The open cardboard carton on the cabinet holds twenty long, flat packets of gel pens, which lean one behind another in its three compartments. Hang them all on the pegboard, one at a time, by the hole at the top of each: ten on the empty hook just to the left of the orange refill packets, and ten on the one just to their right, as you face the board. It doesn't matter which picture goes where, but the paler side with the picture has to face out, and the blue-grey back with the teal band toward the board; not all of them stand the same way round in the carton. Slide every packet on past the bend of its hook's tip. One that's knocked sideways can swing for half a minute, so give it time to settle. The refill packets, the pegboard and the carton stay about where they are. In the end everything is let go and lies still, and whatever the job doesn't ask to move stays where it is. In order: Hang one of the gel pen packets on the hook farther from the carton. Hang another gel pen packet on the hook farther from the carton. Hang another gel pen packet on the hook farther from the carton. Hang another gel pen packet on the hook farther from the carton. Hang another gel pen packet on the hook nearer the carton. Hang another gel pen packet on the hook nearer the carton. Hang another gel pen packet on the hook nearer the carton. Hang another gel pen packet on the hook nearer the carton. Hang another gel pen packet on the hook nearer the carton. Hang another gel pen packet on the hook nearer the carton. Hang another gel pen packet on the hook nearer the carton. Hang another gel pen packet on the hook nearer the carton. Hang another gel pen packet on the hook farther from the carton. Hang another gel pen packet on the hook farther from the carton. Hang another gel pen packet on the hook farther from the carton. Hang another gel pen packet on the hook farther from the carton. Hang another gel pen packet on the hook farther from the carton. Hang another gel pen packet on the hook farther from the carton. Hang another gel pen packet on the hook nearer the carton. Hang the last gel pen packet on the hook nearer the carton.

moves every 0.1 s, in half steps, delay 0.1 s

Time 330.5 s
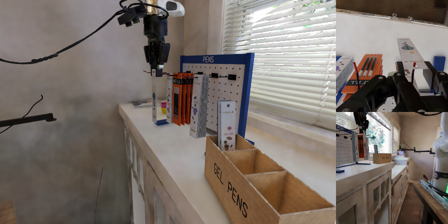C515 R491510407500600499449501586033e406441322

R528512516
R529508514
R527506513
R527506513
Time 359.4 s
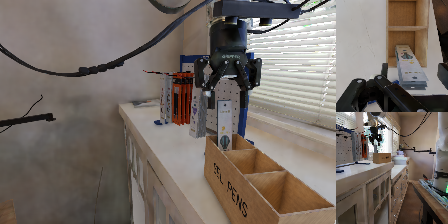C515 R532524347503598482401500484069e418444318

R500500500500500500460
R500500500500500500460
R500500500500500500470
R500500500500500500479
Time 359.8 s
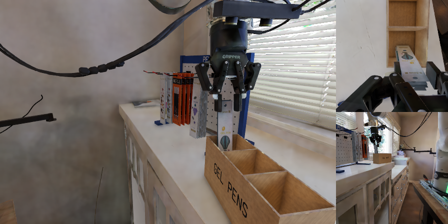C515 R532524347503598482401500484033e418444318

R500500500500500500486
R500500500500500500486
R500500500500502500487
hold
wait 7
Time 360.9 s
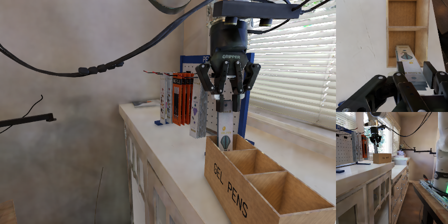C515 R532524347503598482401500484033e418444318

R501486498
R500474496
R499426502
R499380506
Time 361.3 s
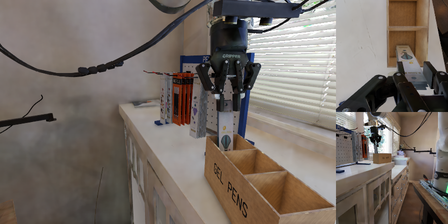C515 R533522347503598482401501485033e418444318

R494390506
R494422506
R495462501
R494488499498496503490
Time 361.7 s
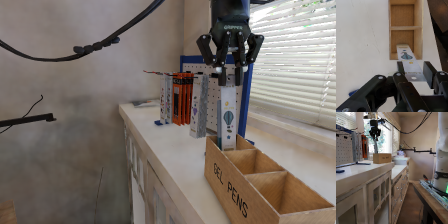C515 R533509348505598483401502486033e417444318

R495496497497496505490
R495496497497496505490
R499496497
R503494499
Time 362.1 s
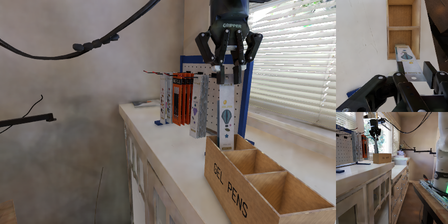C515 R531509348503598482401500485033e417444318

R504496500
R504498500
hold
hold
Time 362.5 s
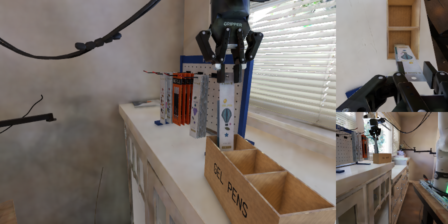C515 R532508348503598482401500484033e418444318

hold
hold
hold
R498454503
R497408510
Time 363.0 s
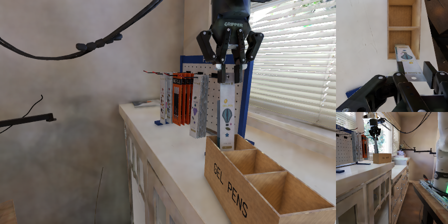C515 R532508348502598482401499484033e418444318

R471400506500510496490
R450412503501520494490
R444444497501524494490
R424468495501532494490
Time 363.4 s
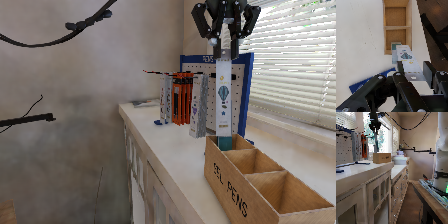C515 R528494349503598482401501489033e416443318

R411484494502538492490
R412496493501536494490
R410510512503538495490
R408520532504542493490
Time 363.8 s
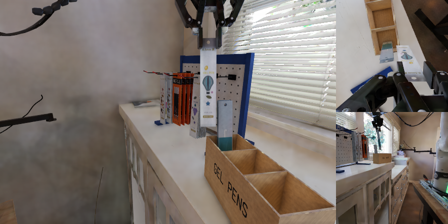C515 R518491350502598482400503506033e409441315

R420526539506538494490
R422532552507538495490
R426534556510540494490
R433532556510538494490
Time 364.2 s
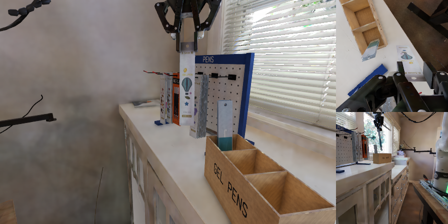C515 R508493357499599483403503523033e403440314

R434534559511540493490
R433534563509542492490
R438532559509540492490
R437534561509540492490
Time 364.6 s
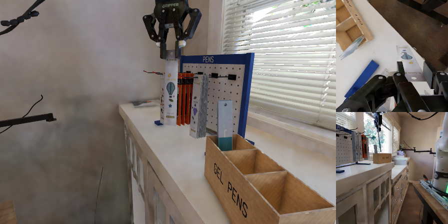C515 R499497367498599486409504541033e400439313

R434534561511542493490
R439534557511540493490
R435534560511540493490
R434534561511542493490
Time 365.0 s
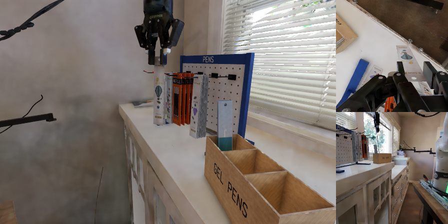C515 R491500377497599490417503556033e397439313

R437532556511540493490
R438534559509542492490
R439534562511544493490
R445534556511540493490
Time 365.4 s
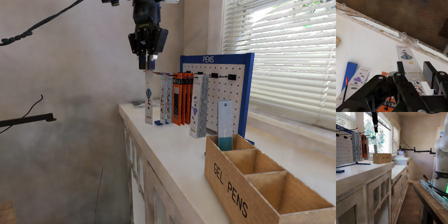C515 R483504387497600494429503571033e394439313

R460532558510538494490
R476528553508534493490
R490524550507532495490
R496522539506526497490
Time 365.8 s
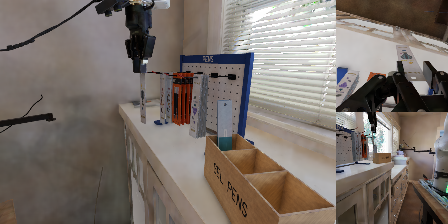C515 R478506395499600497441502580033e393439313

R509520533505518499490
R517516526505514499490
R523510525504510498490
R524508523504508498490
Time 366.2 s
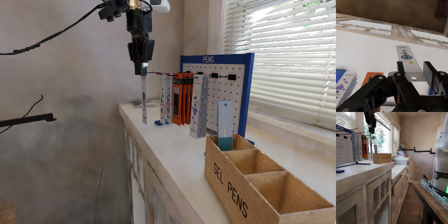C515 R479508399499600498445501584033e395439315

R523506520504508498490
R524506519504508498490
R525506517502508497490
R524506514502508497490
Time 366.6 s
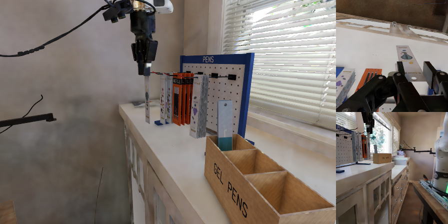C515 R481508401499600499446500584033e397439316

R519506511502506497490
R515506506502506497490
R512504503502506497490
R511504502502506497490
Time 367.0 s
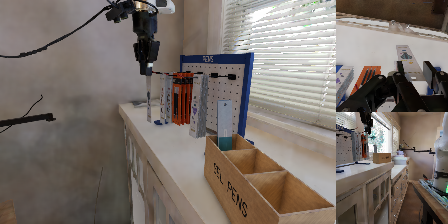C515 R482508402498600499446500584033e398440317

R511504502502506497490
R509504501
R505506499
R504506498
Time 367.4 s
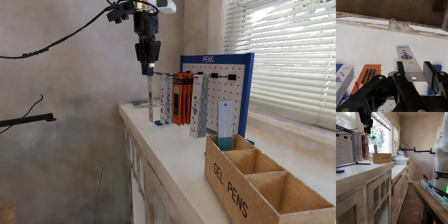C515 R483508403499600500448499586033e399440317

R500504496
R500504496
R499502495
R498502496
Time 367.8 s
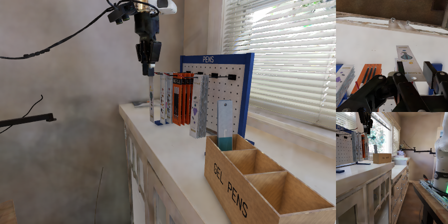C515 R484509403499600501449499586033e399440317

R498500496
R498500496
R499498497
R499498497
R499498497
R499498497
R499498497
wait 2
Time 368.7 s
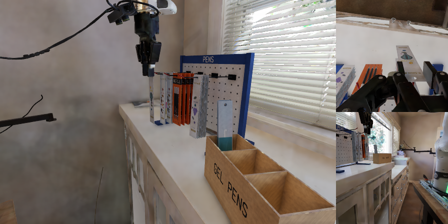C515 R484509402500600500449500586033e399440317

hold
R505500503
R510500506
R516500509
R517500510
R515500511
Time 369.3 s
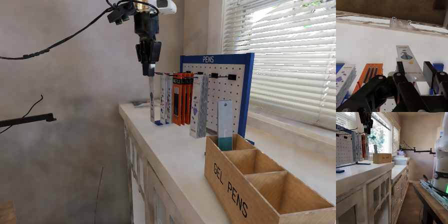C515 R484509402501600500449500586033e399440317

R515500511
R512500511
R512500511
R512500511
R512500511
R513500510
R509500508
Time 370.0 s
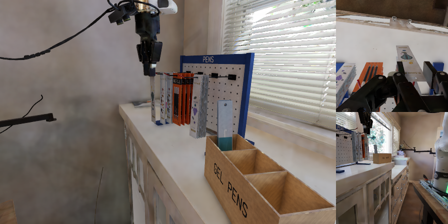C515 R485509403501600501449500586033e399440318

R505500503
hold
R497496498
R496496495
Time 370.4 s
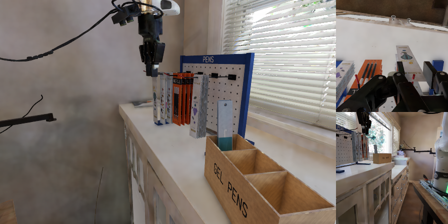C515 R486509404500600501449500586033e401440319

R496496495
R496496495
R496496495
R497496498
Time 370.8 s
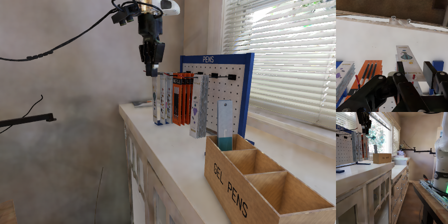C515 R486509404500600500449500586033e401440319

R497498498
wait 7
R503502502
R510508506
R516510509
R522514513
R537516524
R549516531
R557514538
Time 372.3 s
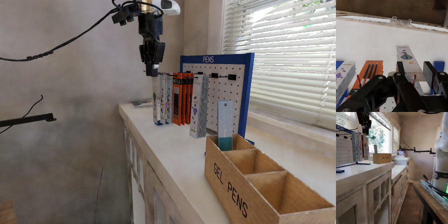C515 R487510404500600499448500586033e402440319

R550512534
R549508535
R545506531
R541506529
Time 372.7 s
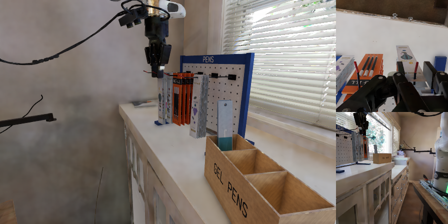C515 R492511407500600499448501586033e407442322

R538506527
R536506526
R534506525
R533506524
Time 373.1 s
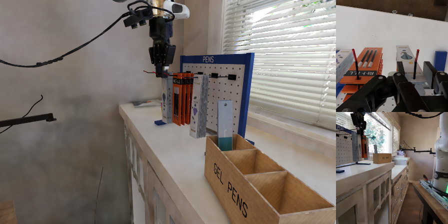C515 R495511409500600500448500585033e409442324

R528506519
R521506515
R518506513
R515506511
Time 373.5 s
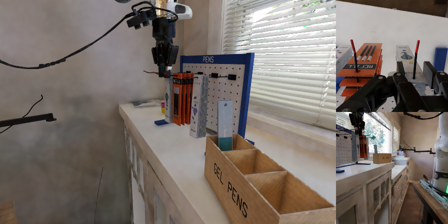C515 R497511410501600500448500585033e411443325

R513506510
R513506510
R513506510
R509506508
